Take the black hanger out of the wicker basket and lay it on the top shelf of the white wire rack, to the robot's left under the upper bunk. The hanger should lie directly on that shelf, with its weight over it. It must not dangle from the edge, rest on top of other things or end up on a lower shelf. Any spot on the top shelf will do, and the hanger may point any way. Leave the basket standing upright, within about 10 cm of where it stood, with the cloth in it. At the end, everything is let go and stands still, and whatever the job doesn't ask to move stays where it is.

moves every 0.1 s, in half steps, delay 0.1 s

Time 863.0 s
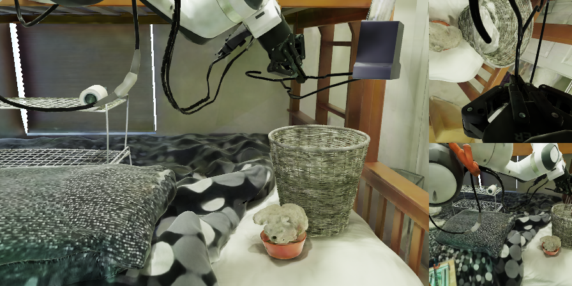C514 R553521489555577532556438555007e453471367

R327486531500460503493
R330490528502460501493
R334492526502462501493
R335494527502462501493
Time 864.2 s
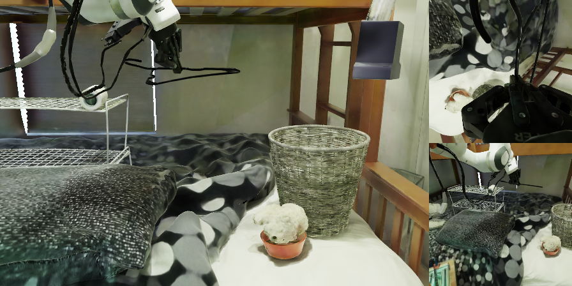C514 R478518512522579557526439575007e431461362

R346494546506466502493
R347496549506466502493
R346496553507466500493
R345500557508464503493
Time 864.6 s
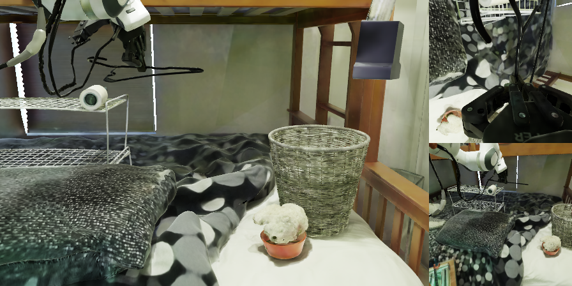C514 R453517519510579561515438577007e428461363

R346500563508464503493
R346500569508464506493
R346498573508466506493
R347500577509466505493
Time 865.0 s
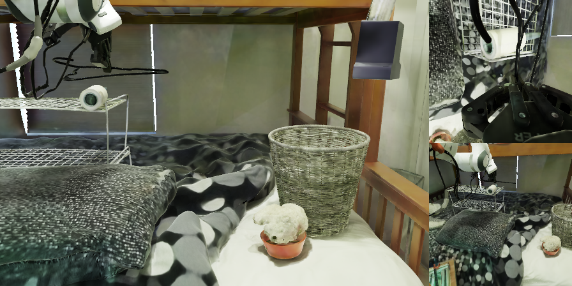C514 R427518525497578563503437578007e427463367

R346502579509468505493
R345504580508470506493
R344508582508472506493
R345510583508474506493
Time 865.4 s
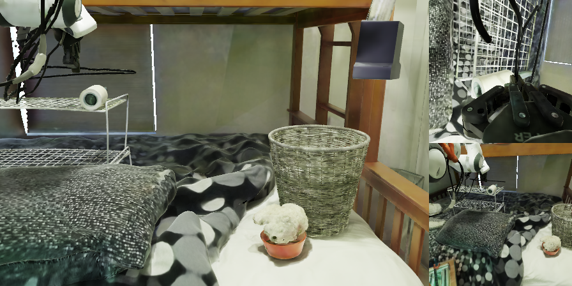C514 R399519534483576563491435575007e429468377

R348516583506476505493
R348520583505478504493
R360524577503482502493
R371526572502486501493
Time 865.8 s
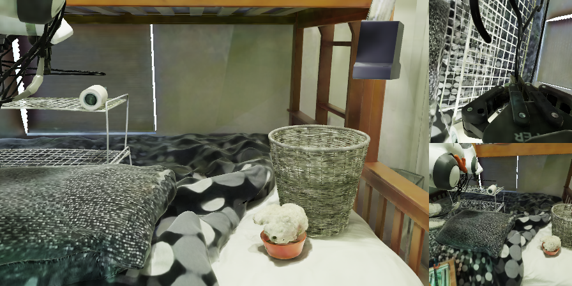C514 R377521542473573563484433572007e428475387

R408522560502490501493
R437516550501494498493
R471508538
R494504528
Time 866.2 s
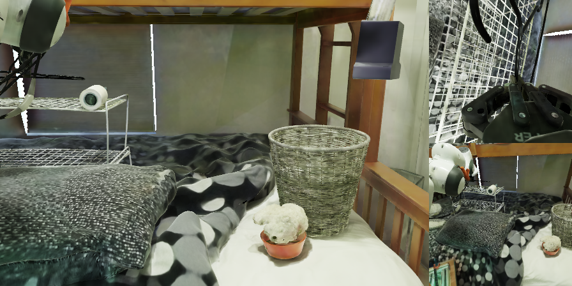C514 R361524548467572561481432571007e423483397

R503500520
R506500515502502494493
R504502511500502493493
R503504510500502493493
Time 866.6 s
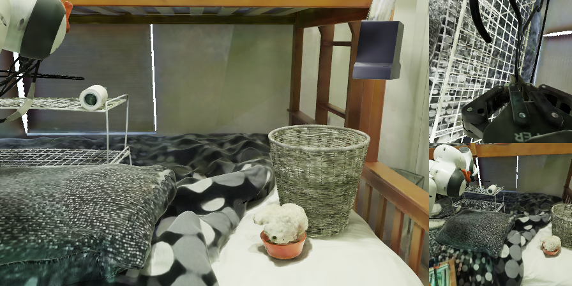C514 R361524550468572561481431570007e422485399

R500504507
R500504507
R500502503
hold
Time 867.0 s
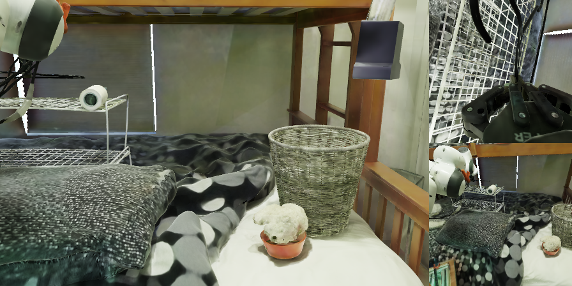C514 R361524551470573562480432570007e421485399

hold
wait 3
R499508504
R497518513
R496534525
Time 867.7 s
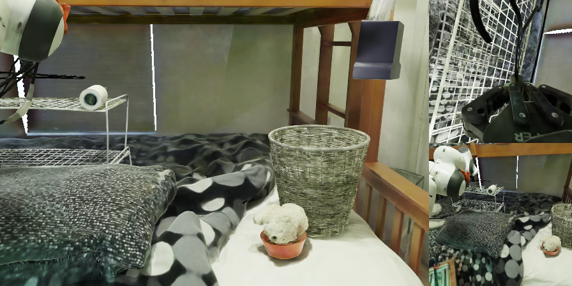C514 R361525551470573562480432571007e421487400

R495550536500498503493
R494560538
R494564538
R493556532505498504493
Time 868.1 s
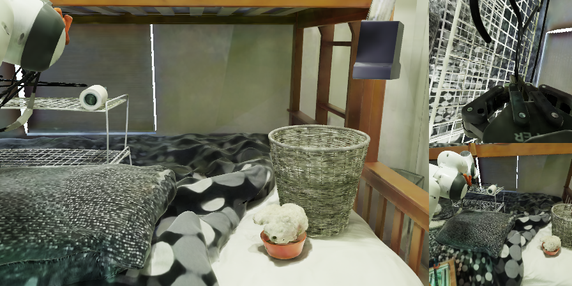C514 R361534554470574560481434572007e420491403

R493544525508496503493
R493528520508496503493
R496516515509496502493
R496504512507496500493
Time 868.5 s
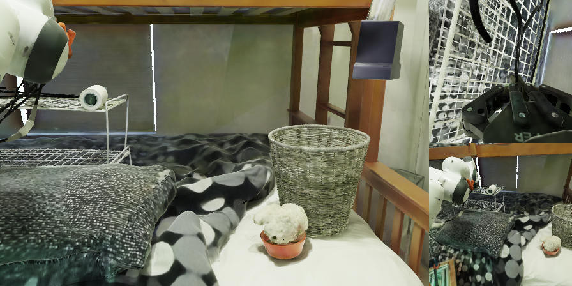C514 R361540556469574560482434573007e420494406

R497498508507496500493
R497498508506496499493
R497498508506496499493
R497498508507496500493
R497498508507496500493
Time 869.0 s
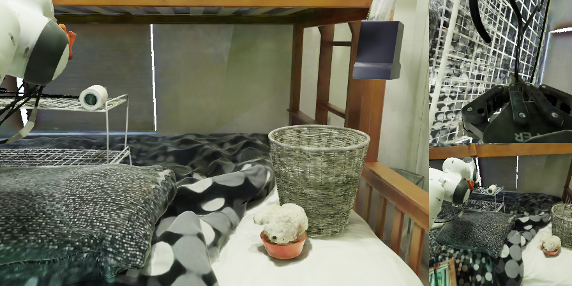C514 R361541557469573560481433572007e420495406

R498498506506498499493
hold
hold
hold
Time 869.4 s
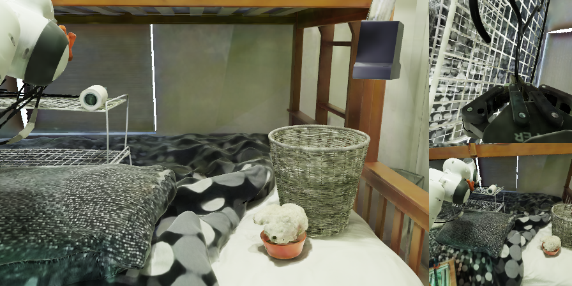C514 R361541558469572562481432570007e420495407

hold
hold
R501500498499500502515
R500500497499500502515
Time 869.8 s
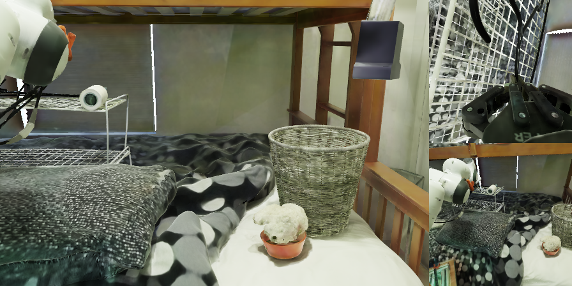C514 R360540558469572562480431570007e419495407

R500500497499500502514
R500500497499500502506
hold
hold
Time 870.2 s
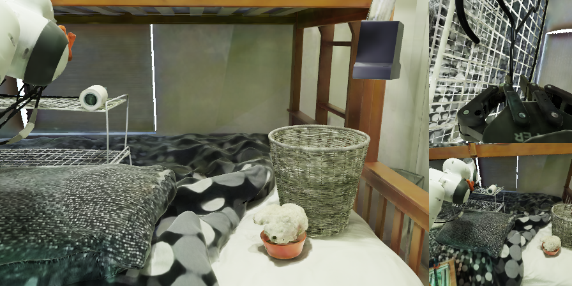C514 R360540558469572562480431570022e419495407

hold
hold
hold
hold
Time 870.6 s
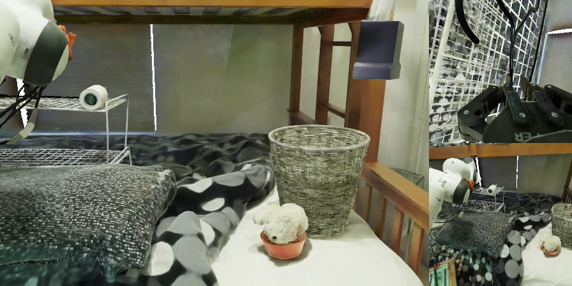C514 R360540558468572562481431570022e420495406

hold
R509494482
R518488466
R531464440501498498508
R539440419500500497508
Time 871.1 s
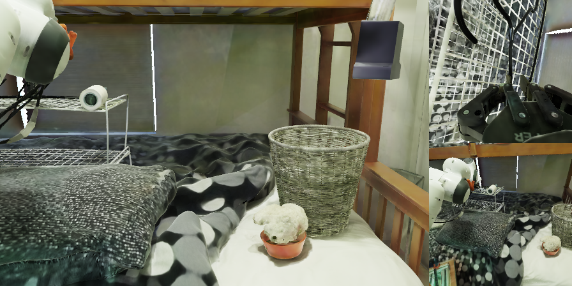C514 R362539556467571562482431570024e422492404

R544418403498500496540
R545410396496500495534
R538422405496500495540
R533442417498500493540
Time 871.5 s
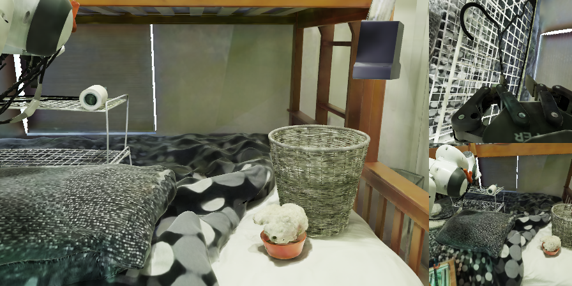C514 R367527548466570563483430569046e426482396

R522474439495500494537
R513496460495500494528
R507506475496500495519
R503508482495500496510
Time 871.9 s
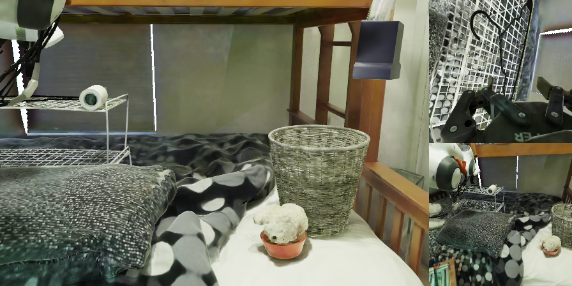C514 R370521540467571563482430569086e427475388

R503504487
R503498490
R502496491
R502496491
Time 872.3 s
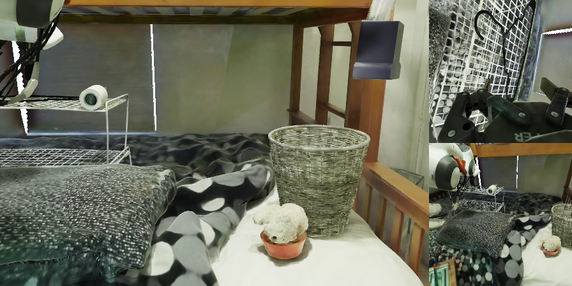C514 R370522540468571562481431569087e427474387

R500498493
hold
hold
hold
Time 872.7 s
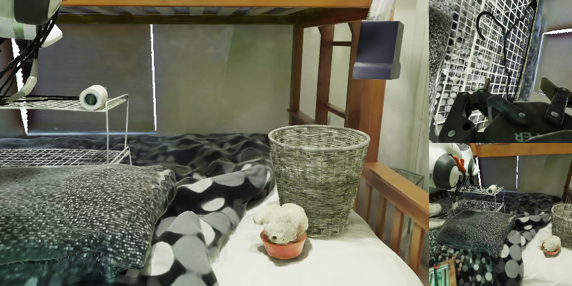C514 R370521539468572562481431570087e427474386

hold
hold
hold
hold
